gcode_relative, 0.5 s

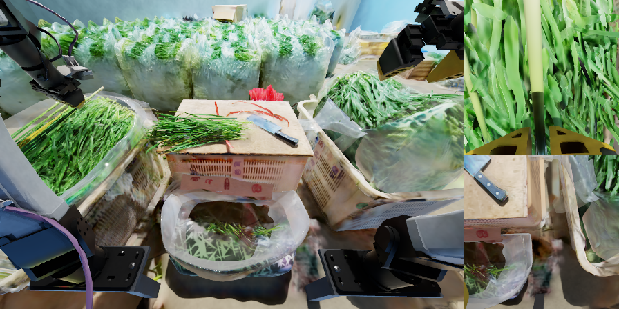R 270 -346 695, 47 1 -88, -1 -100 -2, 93. L 397 508 557, 28 7 -96, -23 -96 -13, 7. Camera -78 6 801, 72 0 -69, 1 -100 1

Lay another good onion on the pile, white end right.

T2 G91 G1 X17.2 Y-71.0 Z4.3 A1.3 B2.2 C-12.8 S4.4
